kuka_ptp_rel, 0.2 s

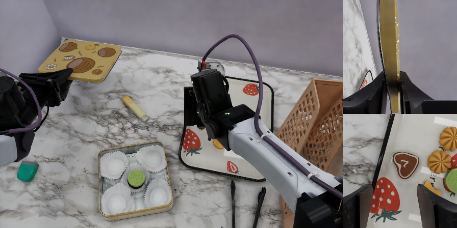R joints 35 122 98 -20 14 15, 472 -9 104, 70 21 -69, 26 -97 -3, 57. L joints 15 94 45 38 15 -88, 471 358 190, 98 1 -20, 20 1 98, 12. Camera 49 -7 752, 53 10 -84, 19 -98 0

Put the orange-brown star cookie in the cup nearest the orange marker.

R: PTP_REL {A1 -2.92, A2 2.65, A3 2.77, A4 0.23, A5 -1.19, A6 -1.79}
R: GRIP(56.8)
L: GRIP(0.0)
